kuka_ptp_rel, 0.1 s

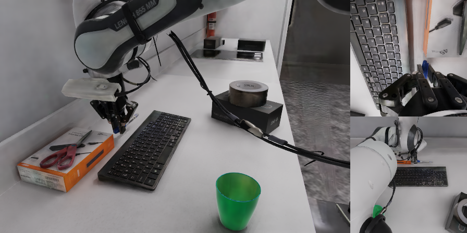R joints -15 45 -2 -71 -9 119 82, 722 -243 48, -2 -15 -99, 100 -6 -1, 13. Camera 400 334 380, 24 -87 -42, -96 -27 0

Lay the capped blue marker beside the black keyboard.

PTP_REL {A1 -0.02, A2 0.67, A3 -0.02, A4 -0.03, A5 -0.01, A6 0.61, A7 0.07}
GRIP(0.3)
